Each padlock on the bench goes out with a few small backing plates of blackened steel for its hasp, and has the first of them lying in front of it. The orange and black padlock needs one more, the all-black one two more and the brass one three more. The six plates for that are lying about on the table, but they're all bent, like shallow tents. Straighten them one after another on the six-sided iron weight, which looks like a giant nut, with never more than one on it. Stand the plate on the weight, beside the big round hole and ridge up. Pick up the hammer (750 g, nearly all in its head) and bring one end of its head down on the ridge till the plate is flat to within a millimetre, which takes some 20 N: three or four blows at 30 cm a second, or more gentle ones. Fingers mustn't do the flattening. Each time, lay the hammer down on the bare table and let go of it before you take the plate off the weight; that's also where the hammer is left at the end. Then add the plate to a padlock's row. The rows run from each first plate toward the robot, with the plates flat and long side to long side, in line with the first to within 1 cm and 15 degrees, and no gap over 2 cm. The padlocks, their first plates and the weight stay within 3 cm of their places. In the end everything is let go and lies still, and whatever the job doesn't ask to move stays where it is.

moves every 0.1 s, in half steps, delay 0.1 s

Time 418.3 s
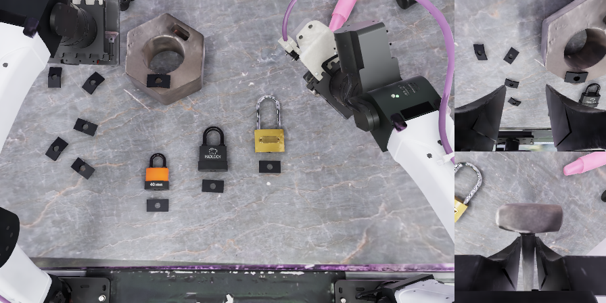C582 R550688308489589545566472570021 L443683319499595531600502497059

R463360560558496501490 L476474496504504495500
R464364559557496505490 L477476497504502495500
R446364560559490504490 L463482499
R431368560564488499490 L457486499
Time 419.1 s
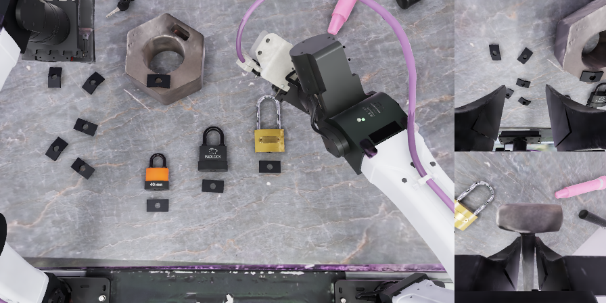C582 R537682309490581557551455573021 L434681320500595532600501497059

R404386552575484493490 L495484496503504497500
R401398549572482494490 L500484496
R403410548570484493490 L500484496
R406416551569488492490 L500484496
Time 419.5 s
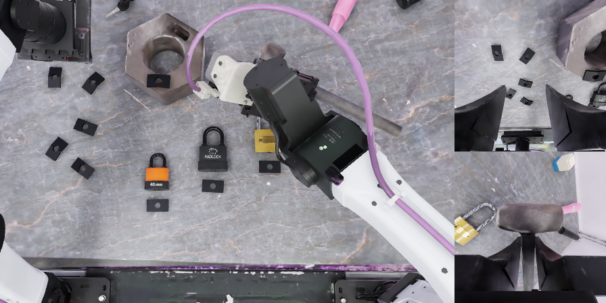C582 R524677310486572568537440571021 L433681320500595532600501495059

R405420553570490493490 L500488496
R403420550570490495490 L499492497
R402414545571488498490
R400408544570488500490
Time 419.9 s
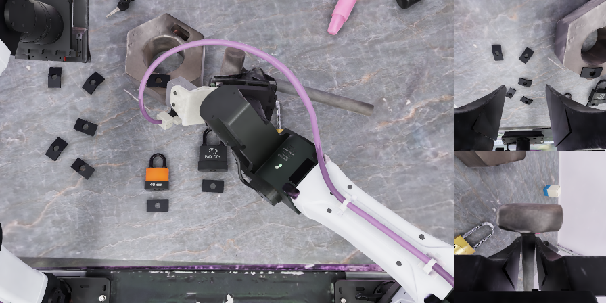C582 R508679311482561577515424563021 L433679320502594534600500494059

R401402542571488502490 L500504500
R402400541570490504490 L501504498
R430396537562498512490 L500504500
R437390534558500516490 L501504498
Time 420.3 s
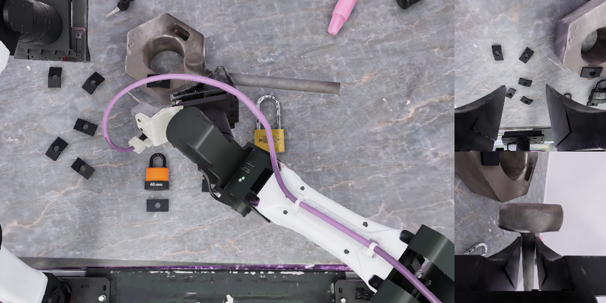C582 R496682312476552582498415553021 L433679320502594534600500494059

R445382533557500520490 L500504500
R443378532556502522490 L500504500
R452380531551504524490 L500504500
R453382528547502527490 L500504500
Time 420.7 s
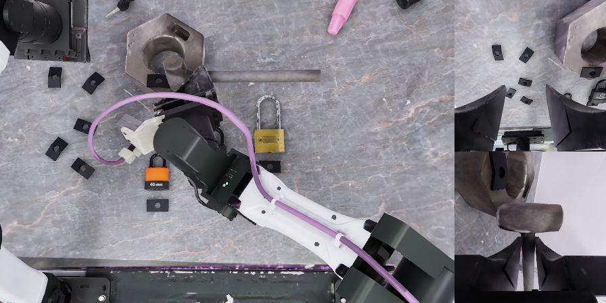C582 R487684313472544585485410541021 L433679320502594534600500494059

R454376526546502531490
R458368528547504533490
R458368528546504535490
R458368526543504536490
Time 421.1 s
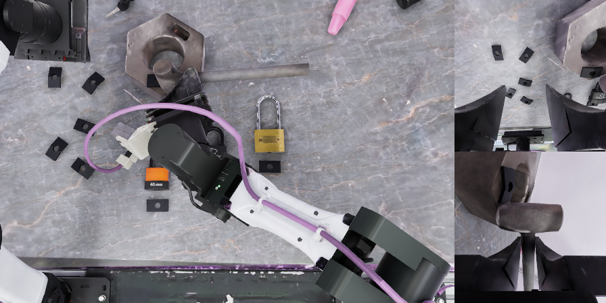C582 R483685313470541586477409535021 L433679320502594534600500494059

R461368525541504535490
R461366525541506537490
R464368524540506539490
R466370523536506542490
